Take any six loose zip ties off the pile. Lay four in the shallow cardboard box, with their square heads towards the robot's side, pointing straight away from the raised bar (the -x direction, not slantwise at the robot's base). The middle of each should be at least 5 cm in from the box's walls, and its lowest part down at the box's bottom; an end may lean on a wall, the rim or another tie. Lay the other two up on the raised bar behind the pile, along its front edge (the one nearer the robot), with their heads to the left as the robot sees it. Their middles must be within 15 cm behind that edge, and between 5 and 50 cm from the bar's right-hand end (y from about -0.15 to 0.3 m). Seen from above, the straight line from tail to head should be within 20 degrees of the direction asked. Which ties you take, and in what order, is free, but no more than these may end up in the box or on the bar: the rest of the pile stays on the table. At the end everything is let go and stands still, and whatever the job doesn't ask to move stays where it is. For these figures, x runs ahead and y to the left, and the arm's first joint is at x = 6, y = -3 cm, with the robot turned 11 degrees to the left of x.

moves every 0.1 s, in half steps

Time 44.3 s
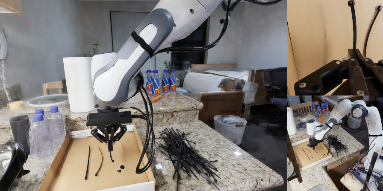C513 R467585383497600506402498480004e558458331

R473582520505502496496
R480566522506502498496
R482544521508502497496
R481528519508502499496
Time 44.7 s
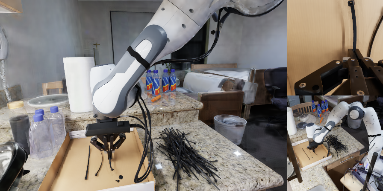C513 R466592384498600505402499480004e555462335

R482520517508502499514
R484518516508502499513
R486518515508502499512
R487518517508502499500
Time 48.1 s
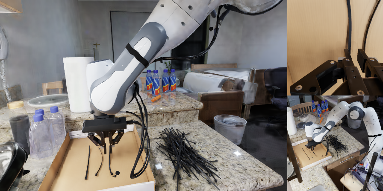C513 R464586387498599511402500481017e556461333

R577388501
R620420503496502499500
R650452505496504499500
R666480504496504499500
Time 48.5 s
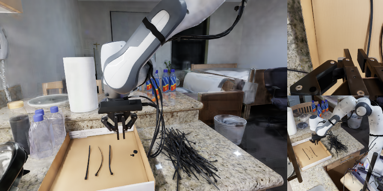C513 R480574390500599510401502483017e566452326

R670496503
R665498507497504503500
R664498509498504505500
R661494512500504506500
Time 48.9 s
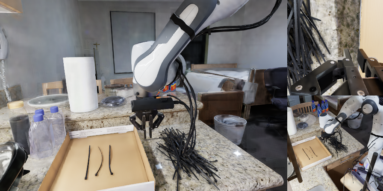C513 R506575393502600508401503486017e577446319

R659492513500504506500
R654490512502502506500
R649490514502502506500
R629490513503502508500
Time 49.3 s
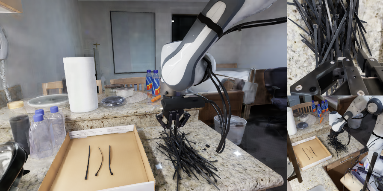C513 R531575395502600508401503488017e585443312

R610490513503502508500
R578490511503502508500
R555488511502500506500
R524488509502500506500
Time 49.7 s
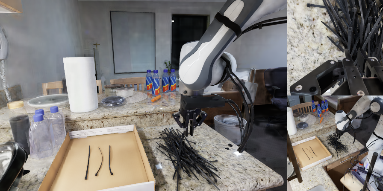C513 R545575396502600508401503490017e590441308

R505490509502498506500
R495490510502498506500
R491492511502498506500
R492492513502500506500
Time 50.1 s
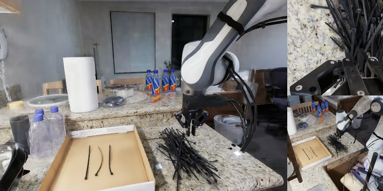C513 R546575395502600508401503489017e591441307

R492492513502500506500
R493492511
R494494508
R496496506
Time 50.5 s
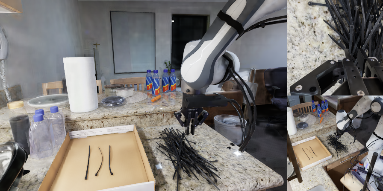C513 R545574396500600509401501489017e591441307

R498498505
R497500503
R497500503
hold
hold
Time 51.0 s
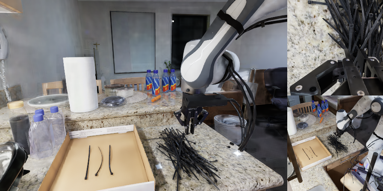C513 R545574397499600509401500489017e591441306

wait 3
R500514487
R501524472
R502538470
R502544470
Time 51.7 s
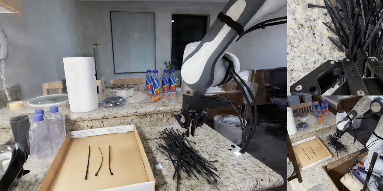C513 R545576395500600508401501488017e590441307

R500546477
R500540481
R499530485
R499524490
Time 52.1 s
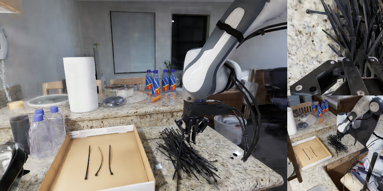C513 R546581393499600508401500488017e589442309

R497522492
R498524494
R498524494
R498524494
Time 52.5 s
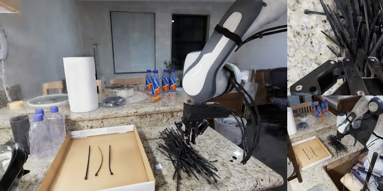C513 R545583393499600508401500488017e588442311

R498522494
R498516494
R500512494
R500508494
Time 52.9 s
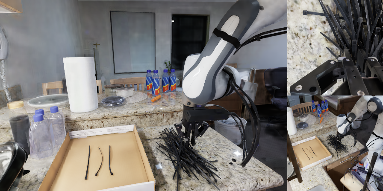C513 R545585393499600508401500488017e588442313

R500506494
R500504494
R500504494
R500504494
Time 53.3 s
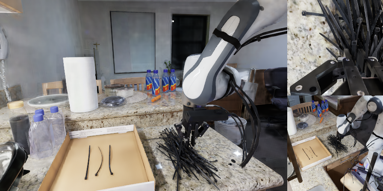C513 R545585393499600508401500489017e587442313

R501504496
hold
hold
hold
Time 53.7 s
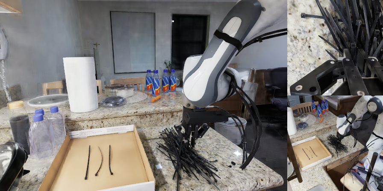C513 R545586392499600509401500489017e587442313

R503498503
R503498503
hold
hold
hold
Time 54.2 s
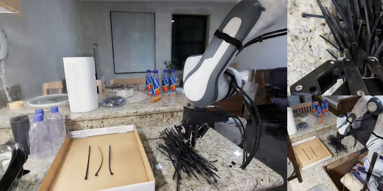C513 R545586392499600509401500490017e587442313

hold
hold
R500498500500500500483
R500498500500500500483
R500498500500500500486
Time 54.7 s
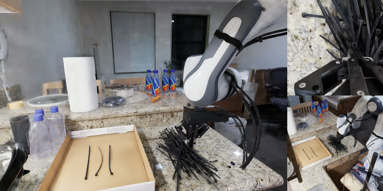C513 R545586392499600509401500489004e587442313

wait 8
R504492501
R509484501
R515464501
R520448497
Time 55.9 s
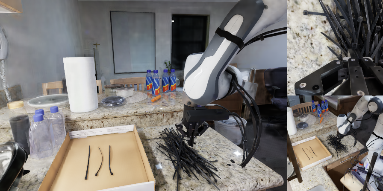C513 R546584393499600510400500490004e589442311

R518436496
R513430494
R508448493
R506470492
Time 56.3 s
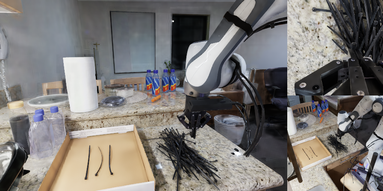C513 R548575393500599511401501490004e592441304

R504488492
R502500493
R502504493494498502497
R502504493
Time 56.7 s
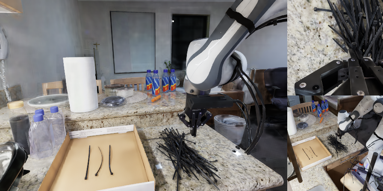C513 R548574393500599511401501490004e593441302

R500504494
R499502496
R497502497
R495502498
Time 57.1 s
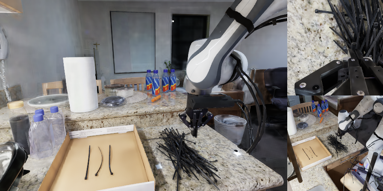C513 R549574393500600509401500489004e593441302

R495502498
R496502499
hold
hold
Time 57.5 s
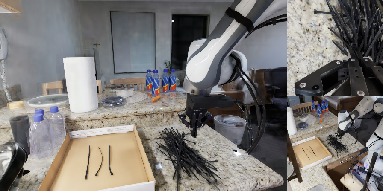C513 R548574392499600509401500489004e593441302

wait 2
R477502495
R456504488502498499497
R421506481503496501497
R394508475504496501497
R365510470504494501497
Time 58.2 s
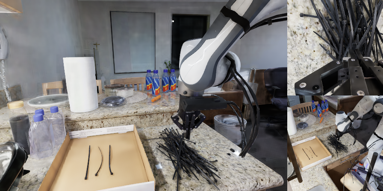C513 R538574388499600509401500485004e591441303

R345514469507494502497
R330516468507492502497
R324518468507492502497
R320520469508492499497
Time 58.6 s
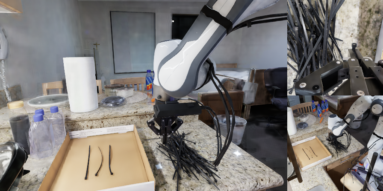C513 R515575381498599511402500480004e584442308

R316522470509492501497
R318526470507492502497
R323532470507492502497
R351552478504492501497
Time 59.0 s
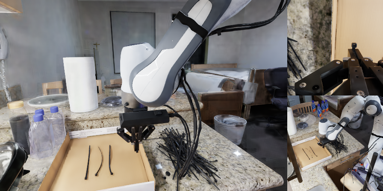C513 R490578374496599514403499474004e574446316

R376572484504494499497
R418586495
R446590504
R467574509
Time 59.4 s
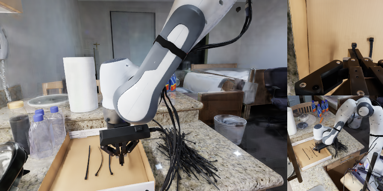C513 R479589371498599513404501472004e564452324

R477556512
R482532510504502505497
R481514507506502504497
R482504504506500504517
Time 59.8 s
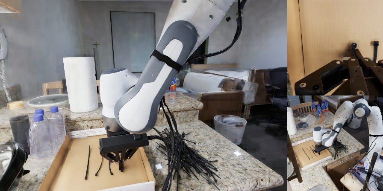C513 R478594372498599513404501473004e561455327

R484500503506500504517
R486500503504500505515
R489502504503500503506
R491502503
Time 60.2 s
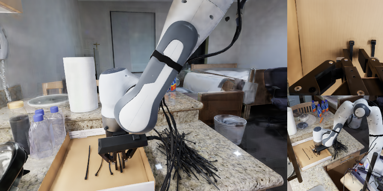C513 R477594373497599514404501472021e561455327

R494504500
R496502499
hold
hold
